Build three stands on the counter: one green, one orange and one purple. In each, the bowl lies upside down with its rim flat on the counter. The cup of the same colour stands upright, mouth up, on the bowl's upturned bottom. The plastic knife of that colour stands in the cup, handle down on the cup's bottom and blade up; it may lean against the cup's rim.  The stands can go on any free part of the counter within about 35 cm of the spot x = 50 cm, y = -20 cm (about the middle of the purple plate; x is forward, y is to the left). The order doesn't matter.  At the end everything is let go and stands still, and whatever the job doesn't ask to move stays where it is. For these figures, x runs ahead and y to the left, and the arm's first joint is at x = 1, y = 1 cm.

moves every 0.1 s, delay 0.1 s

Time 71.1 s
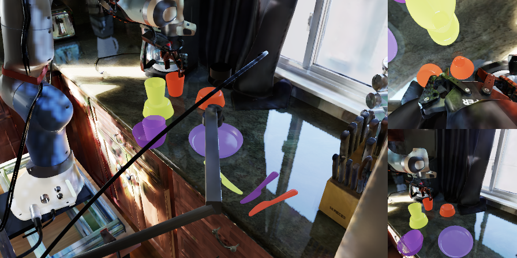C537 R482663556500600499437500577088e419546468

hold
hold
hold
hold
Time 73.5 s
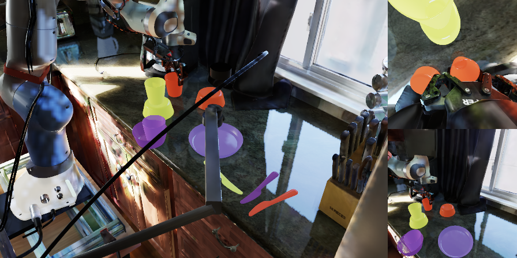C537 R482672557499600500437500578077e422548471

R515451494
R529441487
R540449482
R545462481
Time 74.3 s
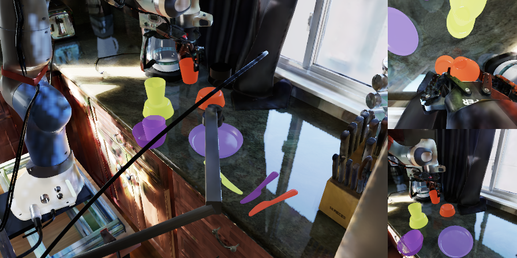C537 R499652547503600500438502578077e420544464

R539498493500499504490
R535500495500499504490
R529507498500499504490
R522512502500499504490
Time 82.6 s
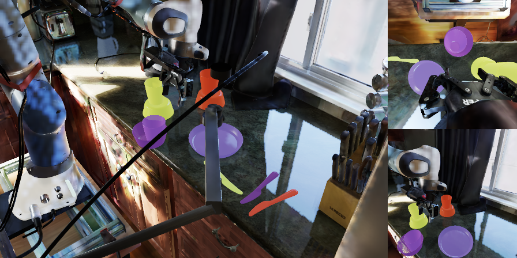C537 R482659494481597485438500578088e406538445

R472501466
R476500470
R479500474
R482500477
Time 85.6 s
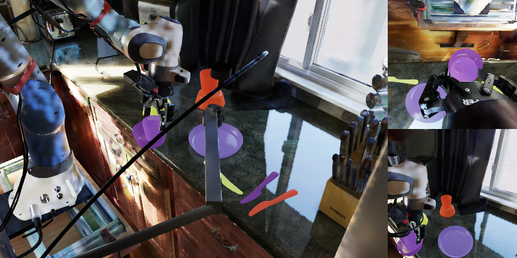C537 R468670477480597485437500578088e396537437

R501503500499500501460
R501501500499500501460
R501501500499500501460
R501501500499500501460
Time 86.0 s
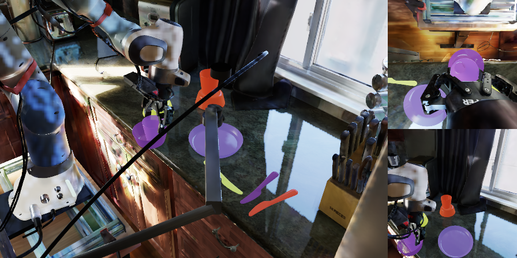C537 R468671477480597484437500577077e397537437

R501501500499500501460
hold
hold
hold
hold
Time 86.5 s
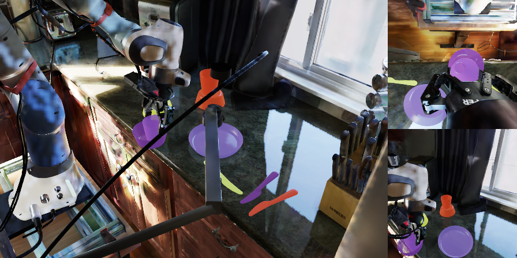C537 R468671477480597484437500577077e397537438

R498486501
R496471501
R495452502
R495436503
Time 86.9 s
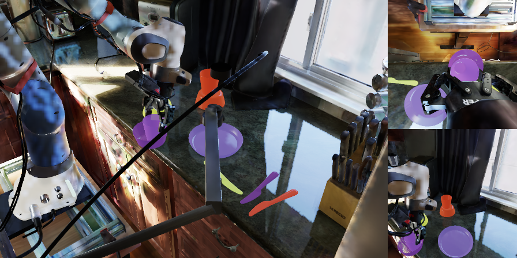C537 R468668477478596482437500578077e396537437

R508440507
R520450510502500498490
R530463512
R537477512
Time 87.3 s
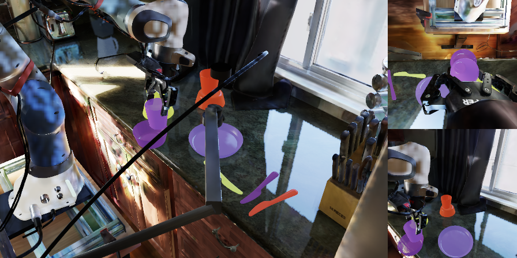C537 R474652479480597483437500578077e393537435

R543486513
R546492513
R535495510
R535496511
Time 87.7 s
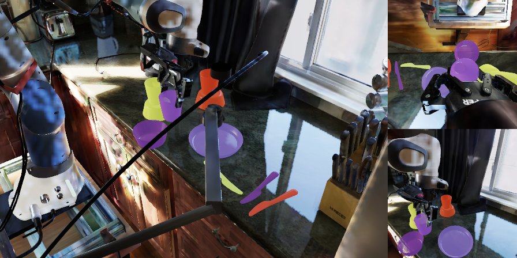C537 R484649481481597484437500578077e399537438

R537496513
R543494515
R533494512
R535496513
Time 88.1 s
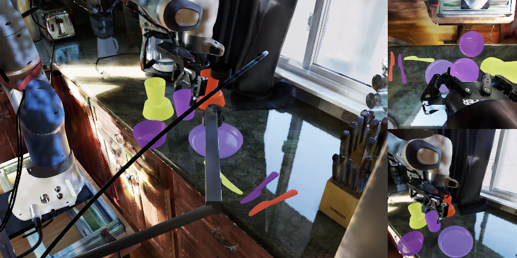C537 R497650484481597483437501578077e410538445

R536497514
R542497517
R532497515
R533498517
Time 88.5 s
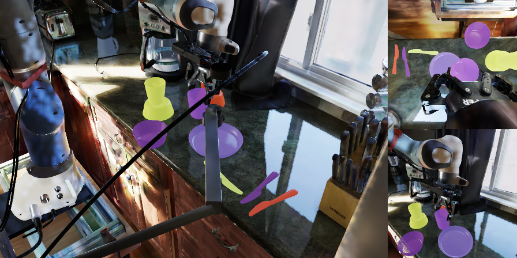C537 R507650486481596482437502577077e418540450

R535499518502501502490
R541499520503501502490
R531498518503501502490
R533500519503501503490
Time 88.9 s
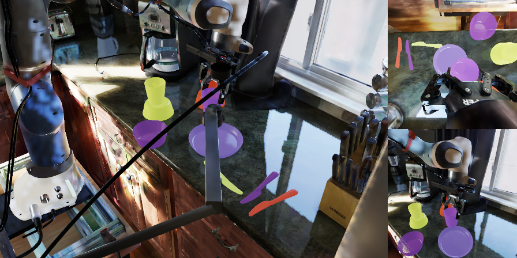C537 R518651488481596481437503577077e426544455

R535502520503501503490
R541502522503500502490
R532501519503500502490
R534504520503500502490
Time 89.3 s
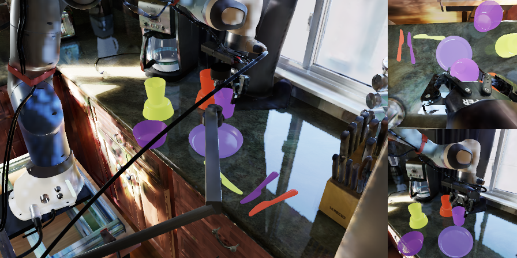C537 R529653491481596481437503577077e435550460

R536505520503501502490
R541506522504501502490
R532504519504501502490
R533508520504500502490
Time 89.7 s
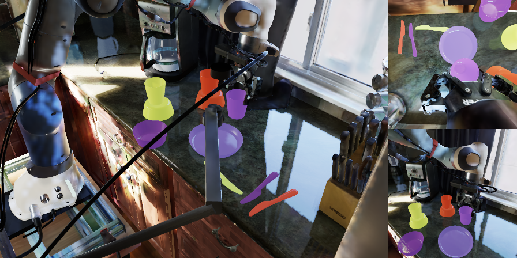C537 R539656493481596481437503578077e444557464

R534511521503500502490
R536513522503500502490
R530510520504500502490
R524513519504500502490
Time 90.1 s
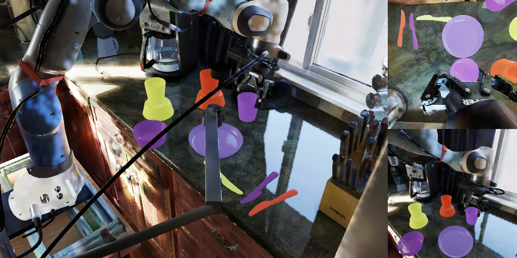C537 R549660496481596480437503577077e452565467

R517513517504501502490
R513512517504501502490
R510510516504501502490
R507507516504500501490
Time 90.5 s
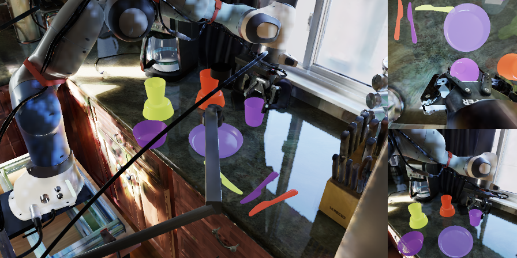C537 R555666497480596480437503577077e458573470

R505504515505500501490
R504502515505500501490
R504501514505501501490
R504501514505501501490
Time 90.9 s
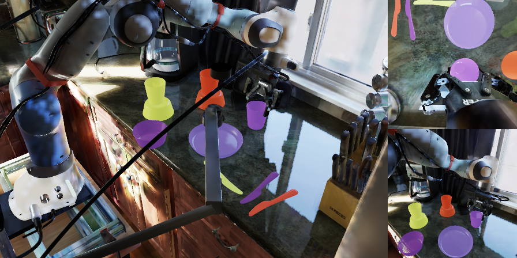C537 R557670498480596479437504577077e460577470

R503501514505501501490
R501499514505501502490
R500497514505500502490
R499495514505500502490
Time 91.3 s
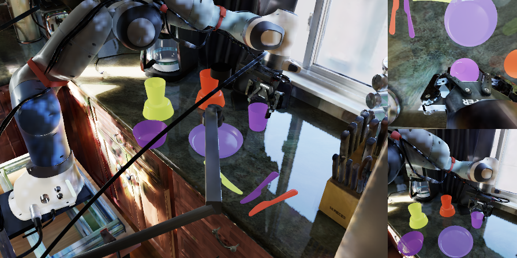C537 R558672498480596480437503577077e461579471

R498495513505500501490
R497495513504501501490
R496495513504501501490
R497495511504501501490
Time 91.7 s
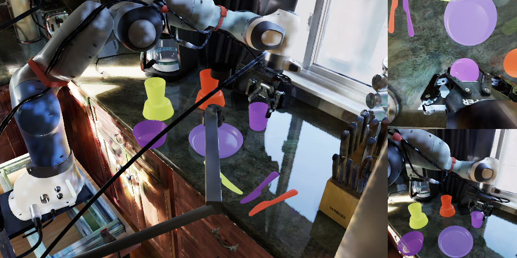C537 R559672499480596481437502577077e462580471

R498495506
R499496502
R499498500
hold
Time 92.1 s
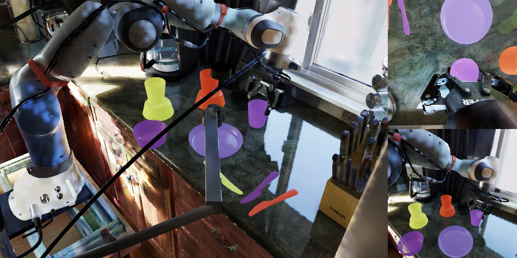C537 R558671501479596484437500578077e462580471

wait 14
R499504499
R499509499
R499508499499499500514
R501506500500499499511
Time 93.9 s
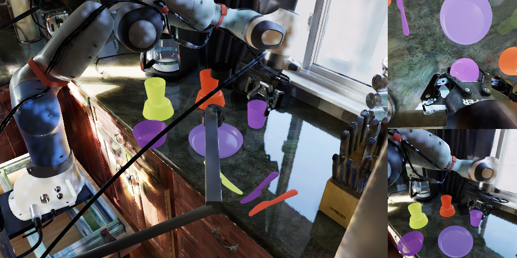C537 R557672501478596484438499578077e462580471

R503504501500499499511
R504503501500500499506
R504503501
R504503501
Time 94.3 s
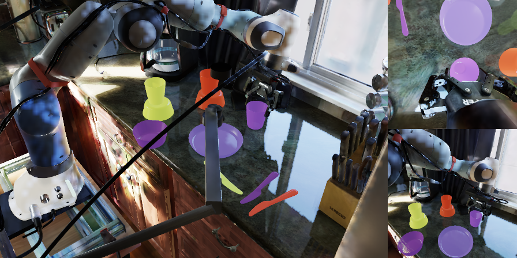C537 R557672501478596484437499578088e462580471

R504503501
R504503501
R504503501
R503503500
R503503500
R502495500
R501487500
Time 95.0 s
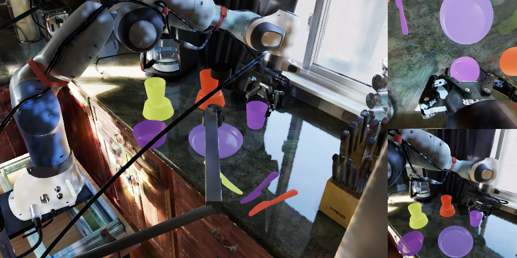C537 R558673501478596484437499578088e462580471

R501472500
R501458499
R487447495507497501490
R475441492514493501490
